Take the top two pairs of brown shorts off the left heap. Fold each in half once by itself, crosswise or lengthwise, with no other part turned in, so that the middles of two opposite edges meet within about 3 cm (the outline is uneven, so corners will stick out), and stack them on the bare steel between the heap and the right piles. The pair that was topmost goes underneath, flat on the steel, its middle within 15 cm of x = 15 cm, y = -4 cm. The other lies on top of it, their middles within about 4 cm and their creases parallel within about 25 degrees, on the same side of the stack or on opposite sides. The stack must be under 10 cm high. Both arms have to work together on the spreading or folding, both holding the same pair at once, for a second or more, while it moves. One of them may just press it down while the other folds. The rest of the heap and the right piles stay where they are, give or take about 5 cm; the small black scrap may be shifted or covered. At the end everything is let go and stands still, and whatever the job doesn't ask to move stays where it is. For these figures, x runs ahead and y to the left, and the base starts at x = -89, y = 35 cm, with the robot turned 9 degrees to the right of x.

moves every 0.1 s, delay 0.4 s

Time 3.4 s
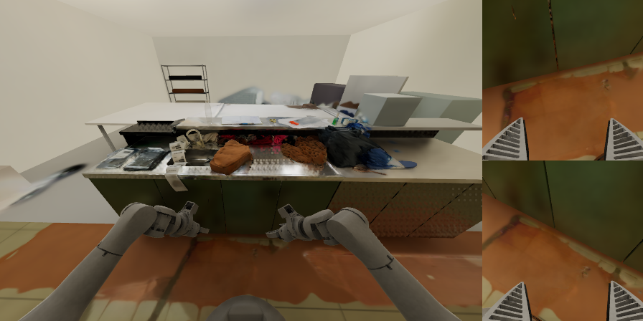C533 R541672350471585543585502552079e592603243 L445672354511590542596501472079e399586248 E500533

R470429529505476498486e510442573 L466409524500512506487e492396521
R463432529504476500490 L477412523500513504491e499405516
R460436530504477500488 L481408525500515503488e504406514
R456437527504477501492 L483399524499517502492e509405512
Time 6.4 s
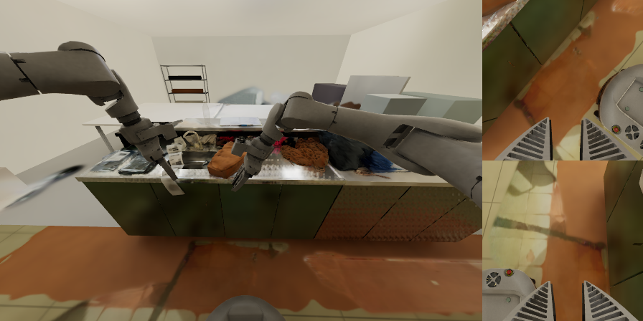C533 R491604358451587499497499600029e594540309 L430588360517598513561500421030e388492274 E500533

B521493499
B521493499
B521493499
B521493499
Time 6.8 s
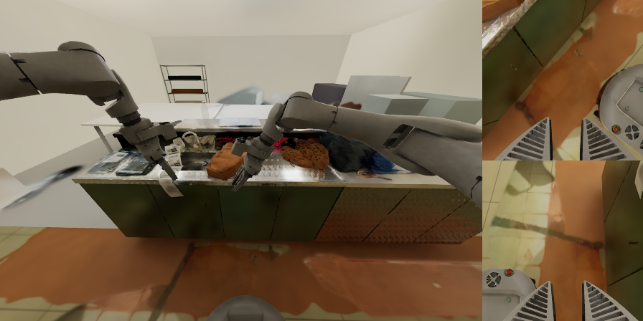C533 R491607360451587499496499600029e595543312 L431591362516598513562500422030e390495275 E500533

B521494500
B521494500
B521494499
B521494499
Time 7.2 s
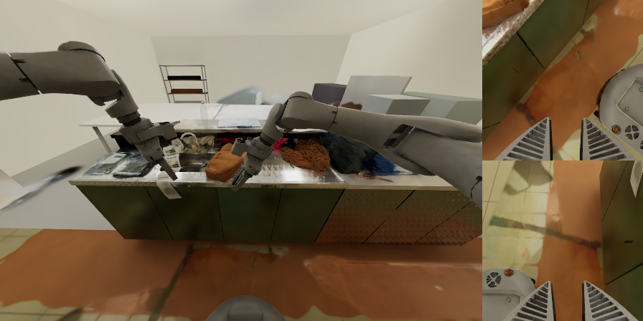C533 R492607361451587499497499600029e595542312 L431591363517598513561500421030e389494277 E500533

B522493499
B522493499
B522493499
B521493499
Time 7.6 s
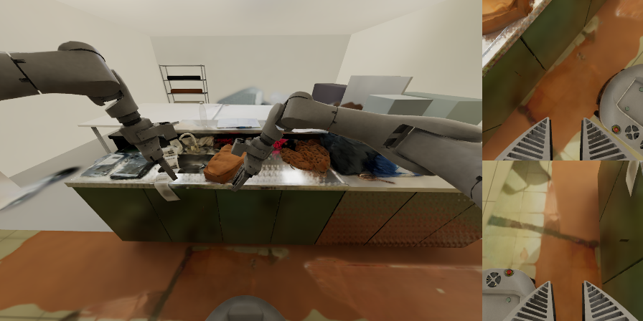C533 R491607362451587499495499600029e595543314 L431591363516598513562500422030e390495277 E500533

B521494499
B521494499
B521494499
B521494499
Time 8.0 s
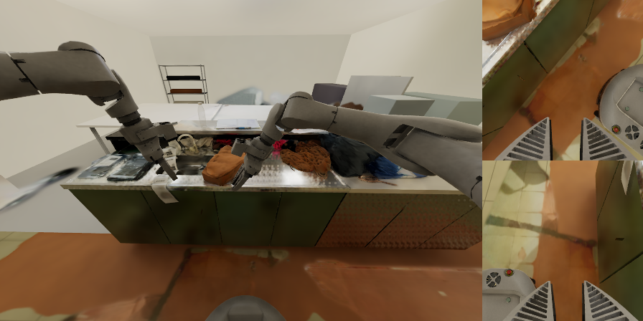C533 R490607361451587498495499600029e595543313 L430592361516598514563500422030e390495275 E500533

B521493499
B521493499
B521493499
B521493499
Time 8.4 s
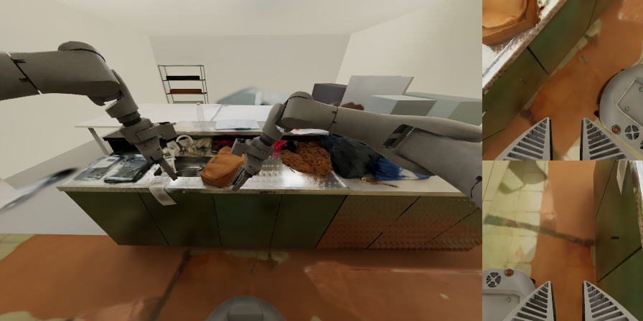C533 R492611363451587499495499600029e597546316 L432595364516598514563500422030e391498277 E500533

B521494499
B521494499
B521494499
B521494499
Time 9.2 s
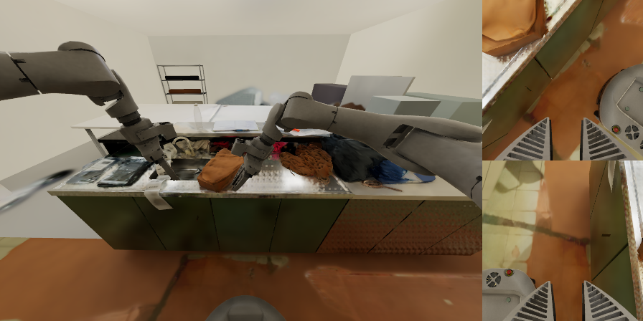C533 R489605365451587499495499600029e593540317 L428589366516598513562500422030e387492280 E500533

B521494499
B521494499
B522494499
B522494499
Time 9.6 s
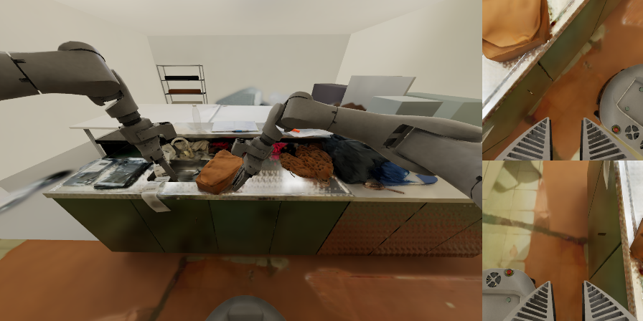C533 R492609362451587499495499600029e596544314 L431593363516598513562500422030e390496277 E500533

B522493499
B521493499
B521493499
B521493499
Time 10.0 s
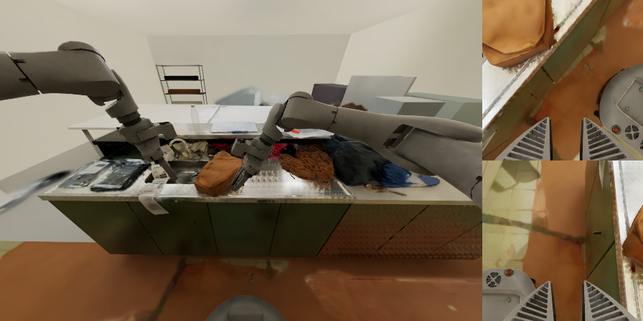C533 R490607362451587499496499600029e594542314 L430591364516598513562500422030e388494277 E500533

B521494499
B521494499
B521494499
B521494499
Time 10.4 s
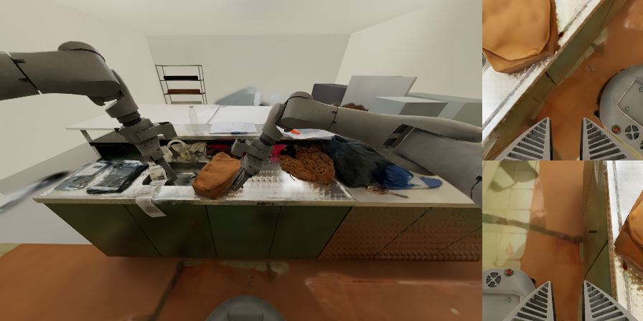C533 R492605359451587499496499600029e596540310 L432589361517598513561500421030e390492275 E500533

B521493500
B521493499
B521493499
B521494499
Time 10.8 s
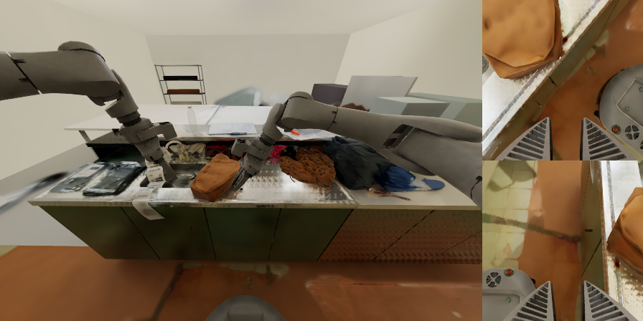C534 R489604361451587499496499600029e593540313 L428589363516598513562500422030e387492276 E500533

B521494499
B521494499
B521494499
B521493499
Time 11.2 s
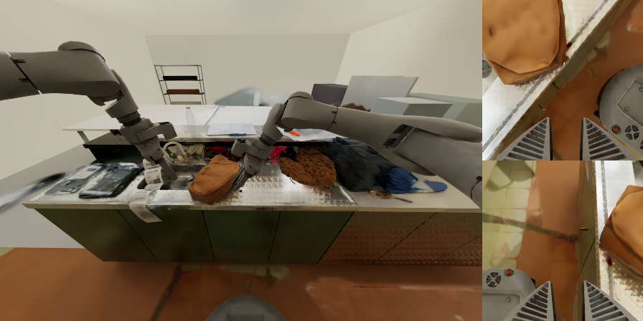C534 R490613361451587498494499600029e595548315 L429597361516598514563500423030e390500274 E500533

B521493499
B521493499
B521493499
B522494499
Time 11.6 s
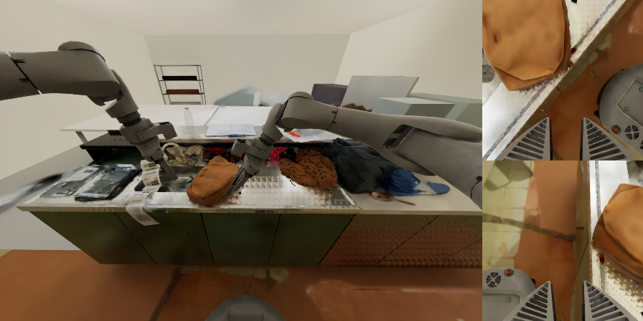C533 R490607361451587499495499600029e595542314 L430591362516598514563500422030e390494275 E500533

B522494499
B522494499
B521494499
B521493499
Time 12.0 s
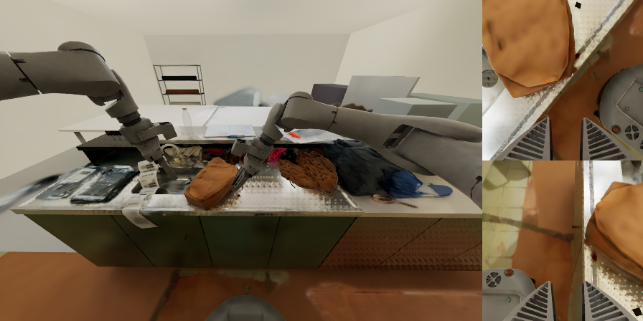C533 R494606361451587499495499600029e598542313 L434591362516598514562500422030e393494275 E500533

B521493500
B521493500
B521494499
B521494499
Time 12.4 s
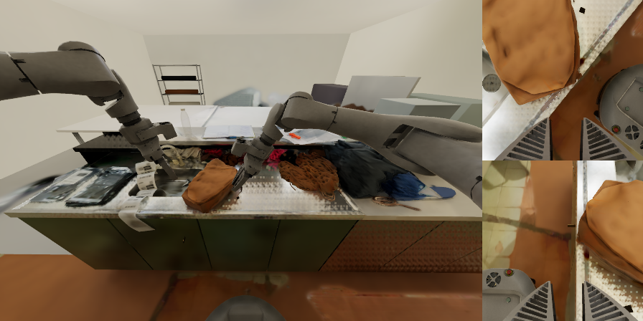C533 R489608359451587499495499600029e593544312 L429592361516598513562500422030e388496274 E500533

B521494499
B521494499
B521493499
B521493499
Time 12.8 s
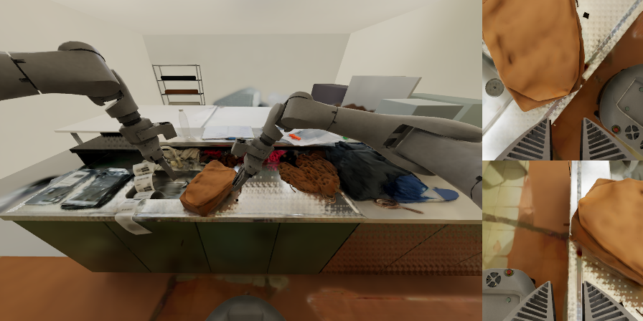C533 R490607360451587498495499600029e595543313 L430591361516598514563500422030e390495274 E500533

B521493499
B521493499
B521494499
B521494499
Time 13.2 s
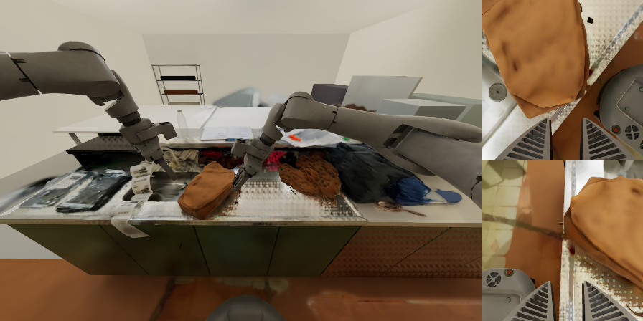C533 R489607361451587499496499600029e593543313 L429591363516598513562500421030e388495276 E500533

B521494499
B521494499
B521493499
B521493499
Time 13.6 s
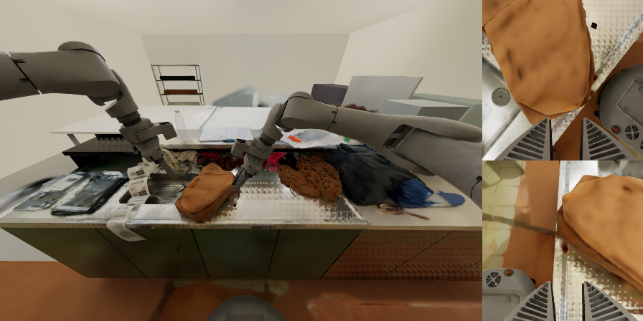C532 R489606359451587499495499600029e593541312 L428590360516598514562500422030e387493274 E500533

B521493499
B522494499
B522494499
B521494499
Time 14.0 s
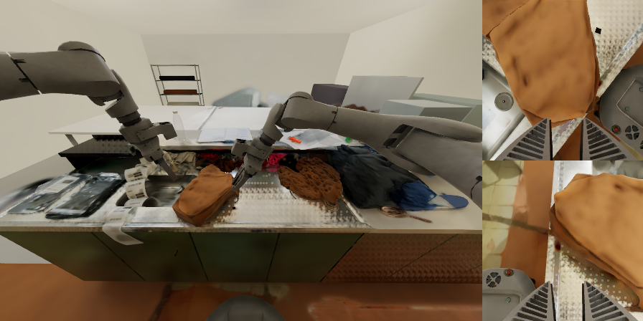C534 R491608360451587499496499600029e594543311 L430592362517598513561500421030e389495275 E500533

B521494499
B521493499
B521493499
B521493499
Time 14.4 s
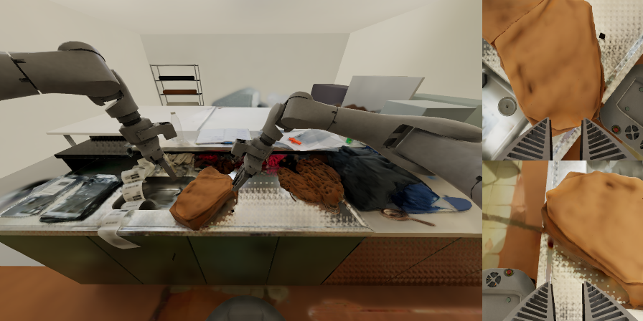C533 R491608359451587498494499600029e596544313 L431592360516598514563500422030e391496273 E500533

B521493499
B521494499
B521494499
B517495500
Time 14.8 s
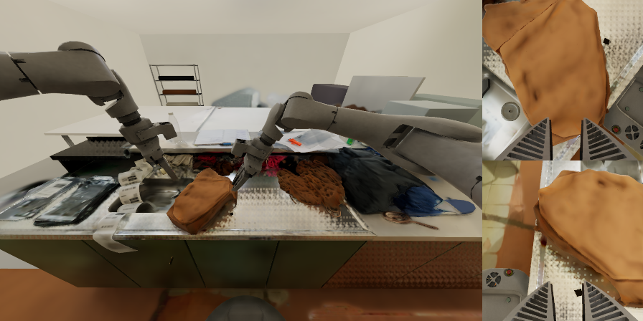C534 R491608358451587499497499600029e594543309 L431592360517598513561500421030e389495274 E500533

B512496500
B507497500
hold
hold
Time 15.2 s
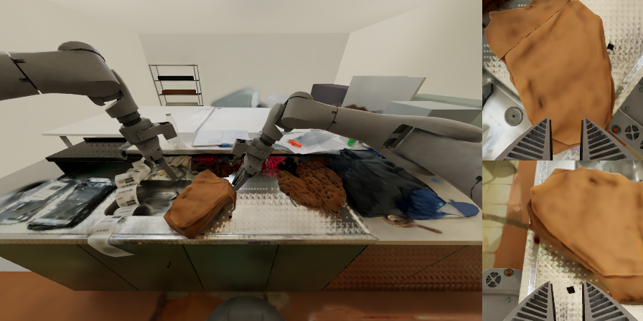C533 R491608359451587498495499600029e595543312 L431592360516598514563500422030e390495273 E500533

hold
hold
R488507499501496499500 L496509509500498498500
R477513497503493499500 L493518519500495495500
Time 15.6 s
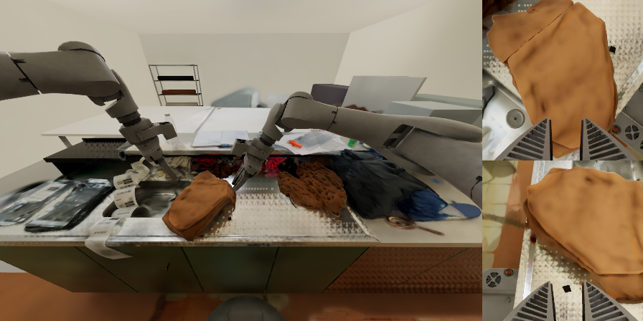C533 R487604361451587499496499600029e590540314 L427588363516598513562500422030e385492277 E500533

R464518493505489498500 L489530527500493492500
R458523493507486498500 L487537531500492491500
R457524492506486498500 L487541529499491491500
R461525492505488499500 L488542527499492492500
R471525493503492499500 L491541519500495495500
R479525495502495499500 L494539512500497497500
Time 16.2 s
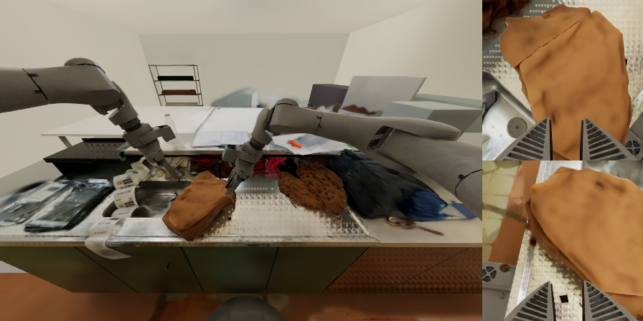C533 R477609360454589498484493599029e584541316 L423595372523596516567496426030e386496280 E500533

R485525497502496500500 L497538508499497497500
R488525496501496500500 L497538507499498498500
R492521497 L498531505
R493516498e493513497 L499523503499499499500
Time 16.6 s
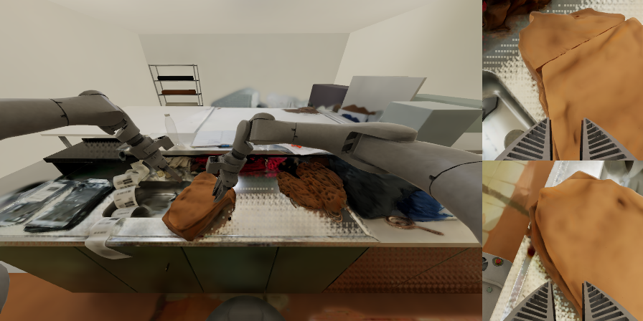C533 R464619358456590498470488595029e573544318 L419610382531593519573490433030e387503287 E500533

R497509499e497510498 L500512501
R498504497 L500505500
hold
hold
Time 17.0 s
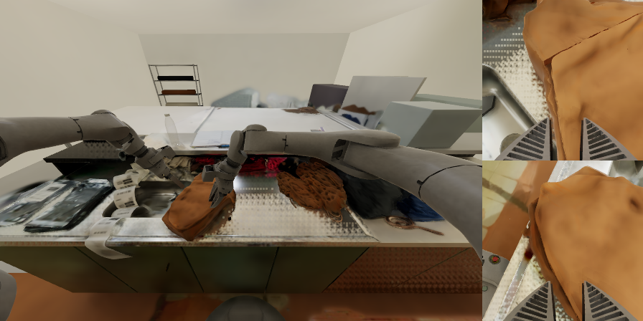C533 R460627357457590498466486593029e569548318 L417623385532593520575488435030e389509291 E500533

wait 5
R501504501 L502504503500502500500
R501508502 L503508506500503500500
R501511501 L502511505500503500500
R500512500 L500513503
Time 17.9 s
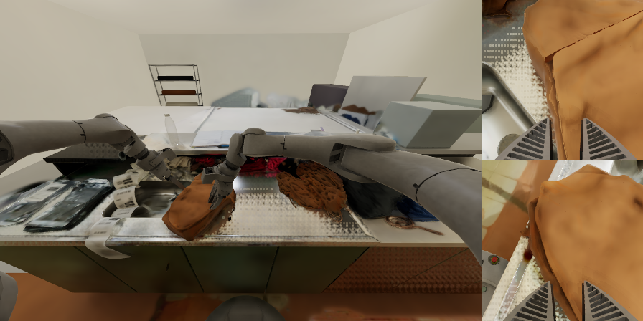C533 R459629357456590497466486593029e568550317 L417625385533592519575487435030e389510293 E500533

R500511500 L499512501
R500509500 L499509499
R500506499 L499505499
R500504499 L499503499
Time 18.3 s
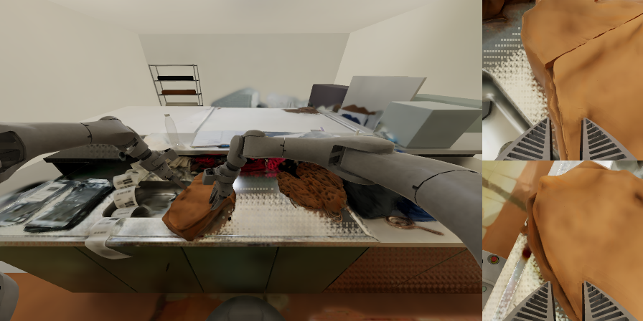C533 R459631358457590497466487593029e568551317 L419627388534592519573487433030e391511295 E500533

R500503499
R500503500
R500502500
hold
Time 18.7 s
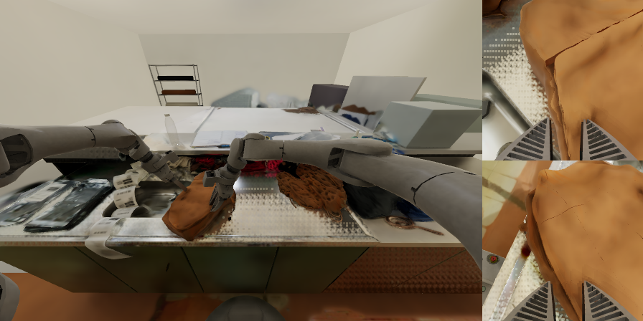C533 R459633358456590497466487593029e568552317 L418630388534592519573487433030e392513297 E500533

hold
hold
L500502500
hold
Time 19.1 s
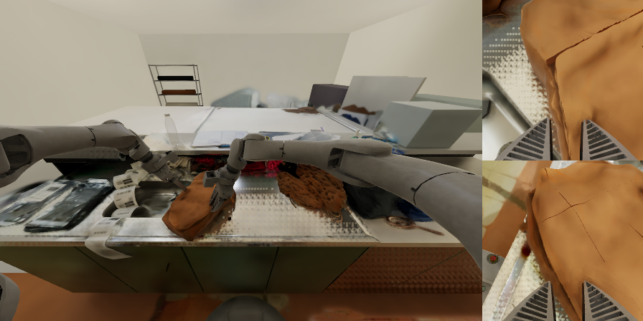C533 R459634358456590497466486593029e568553317 L418630388534592519573487433030e392513297 E500533

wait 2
R500501500 L500505500
L500507500
L500506499
L501503499
hold
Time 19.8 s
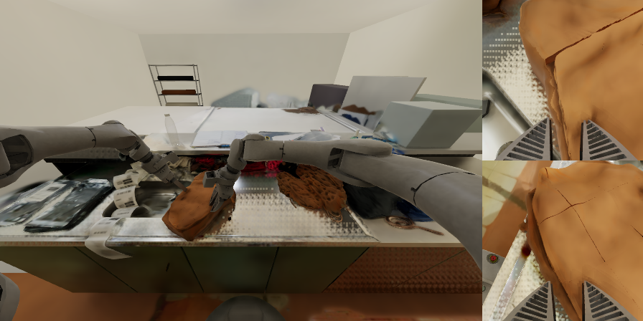C533 R459634358457590497466486593029e568553317 L418631388534592519573487433030e392513297 E500533

hold
R500501500
hold
R500500500 L500500500
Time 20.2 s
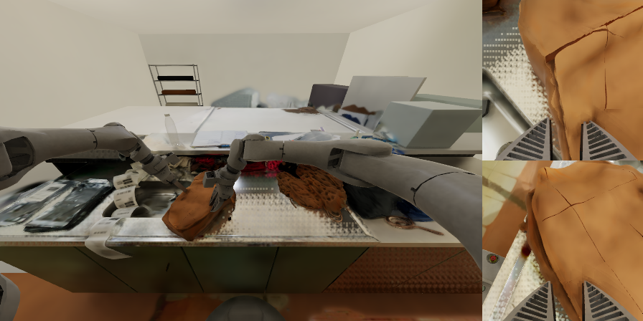C533 R459634358456590497466486593029e568553317 L418632388534592519573487432030e392514297 E500533

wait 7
R500500500500500500470 L500500500500500500471
R500500500500500500470 L500500500500500500471
R501501498499500500486 L495501503501500502490
R502501499499500500486 L495501503501500502490
R502501499499500500486 L495501503501500502490
R502501499 L494501502
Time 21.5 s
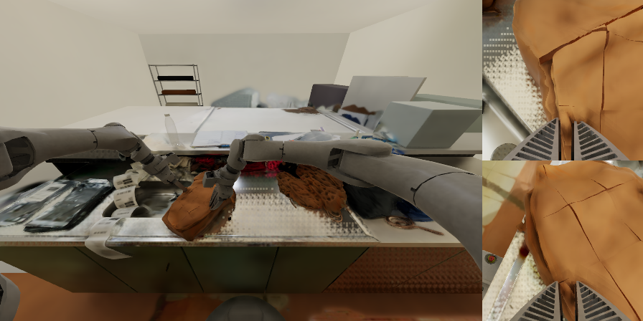C533 R459634358456590498466486593014e568553317 L420632387535592518572485433011e392514297 E500533

R502501499 L494501502
R502501499 L494501502
R503501499 L495501502
R503501499 L495501502
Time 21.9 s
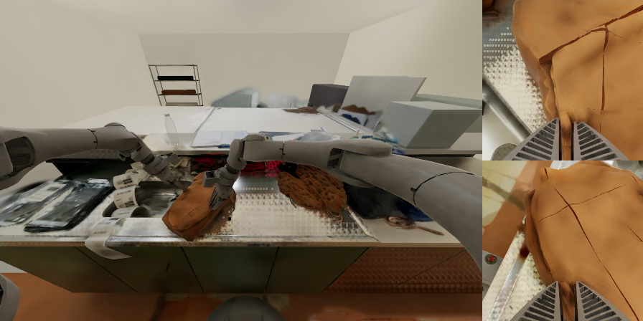C533 R459634358456590498466485593014e568552317 L420632387535592518572486432011e392514297 E500533

R502501499 L495501502
R502501499 L495501502
R503501499 L495501502
R501495500 L496495501
R500490501 L497489500
R498484503 L498485499
R497480505 L500483498
R496479506 L503483497
R495479507500502500490 L503483497500501500491
R494479507 L504481496
R494478507 L505480495500501499491
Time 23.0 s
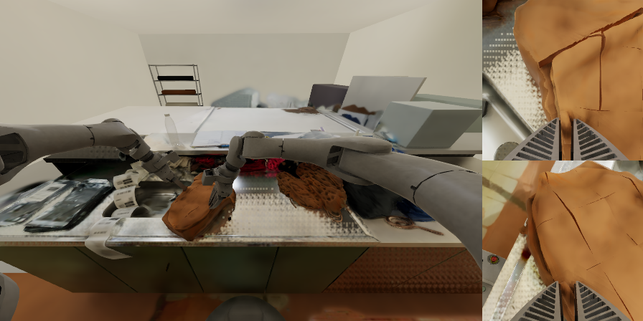C533 R458631358456590497465487593013e567551317 L420628387534592518573487432010e391511295 E500533

R494475508500502500490 L505478495500502499491
R493472508500503500490 L504476495500502499492
R493468507 L505472495500502499492
R494466507501503501490 L505469495501503499492
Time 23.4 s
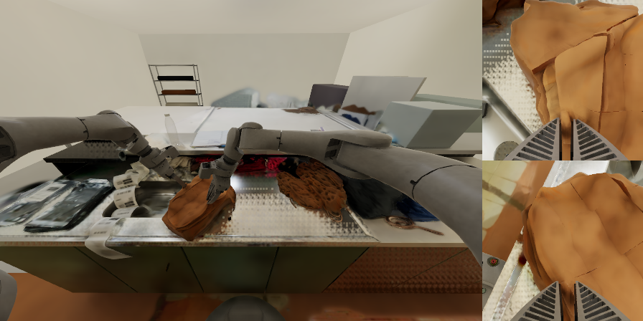C533 R456624360456590497466487593013e565547319 L422621385534592518572487432010e390508293 E500533

R500466506501503501490 L509469498501503499492e497493493
R505468504500503500490 L512470500500503499492
R513474505500503500490 L518481499499503499492
R518480506500503501490 L522485504500503499493
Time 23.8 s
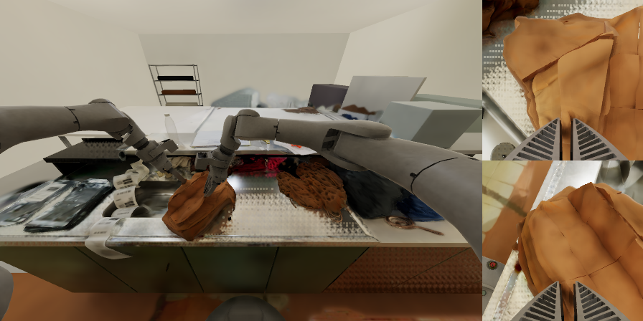C533 R454613362456590498469487594012e562542320 L424611383537592517569485429009e389504290 E500533

R529486505500503501490 L533489507500503499493
R537489505500504500490 L541492508500503499493
R545492505500504500490 L549497510500504499493
R549494505500504501490 L553500511499504499493
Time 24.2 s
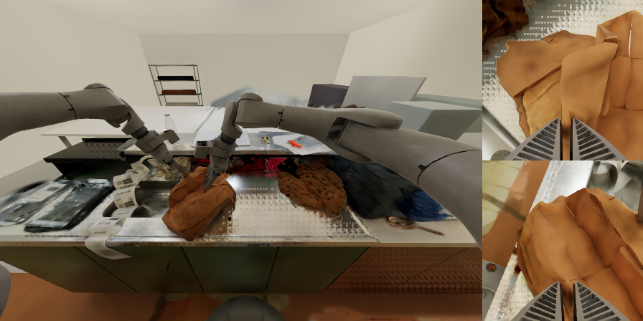C533 R456603363456590500472486595011e564537321 L430601383539591516566485427008e390501290 E500533

R558496506500504501490 L565503512499505498493
R565499506499505501490 L575504514499506498493e535511533
R569502506499505501490 L581507514499506498493e543514535
R569504506500505501490 L581515511498506498493
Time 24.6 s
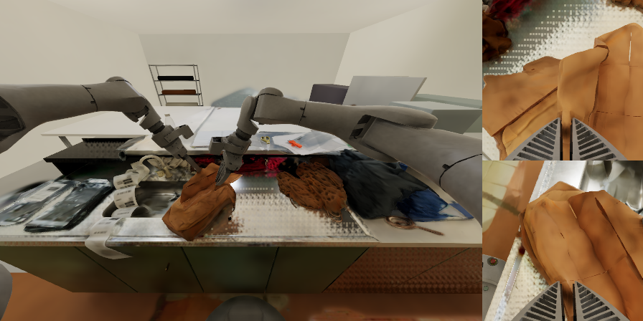C533 R471600365456590502476486596011e577535319 L448598387541590514562484424008e396500297 E500533

R565511506500504501491 L577517511499506498493
R560518505499504501491 L573519511500506498493
R553530504499503500491e530507471 L566530509500505498493
R548540503500503500491e524510472 L561540508500504498493
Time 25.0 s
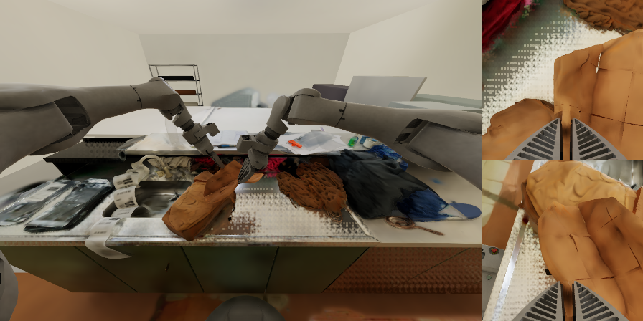C533 R497600368455589505482486597010e597536311 L477598394545589511556482419008e411503309 E500533

R533538505 L542543505500503499493
R520538502 L527540501
R509538500 L514538499499502499493
R505538499499501501492 L509538499
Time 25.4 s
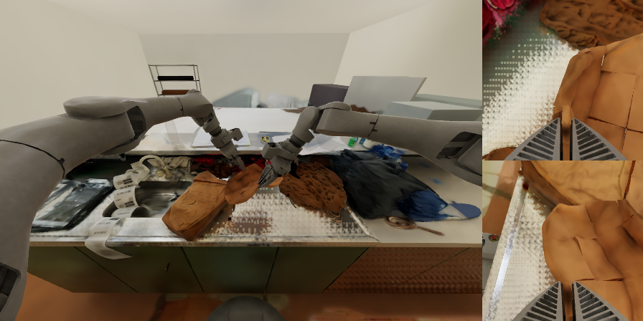C533 R519610370455589506486486598009e610539299 L504608400547588508551480416008e432509318 E500533

R502530498 L506531500e510523501
R500523498 L505523499e506518501
R499511499 L504515495
R499504499 L503504498
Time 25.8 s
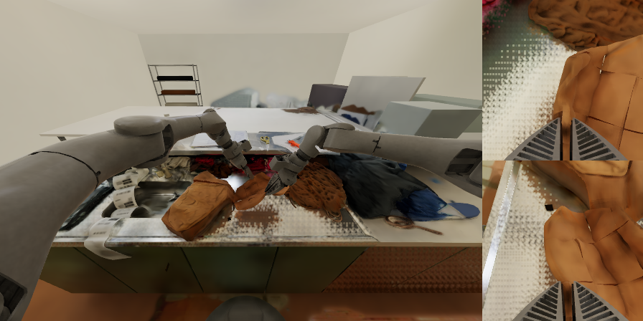C533 R527625371455589508488485598009e614544294 L513624401548587507549480415008e444519321 E500533

L502499500
L502499500
L502499500
hold
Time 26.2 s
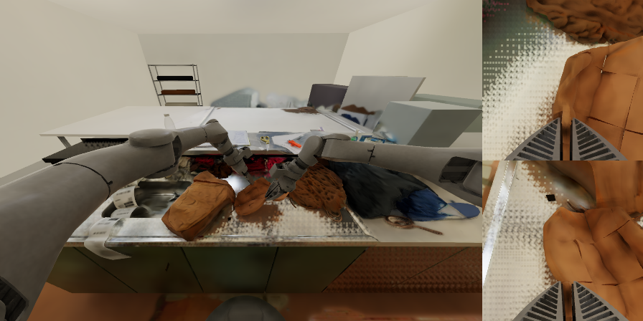C533 R528633371455589507489486598009e614547293 L514632401548588506549479415008e447525321 E500533

hold
hold
hold
hold
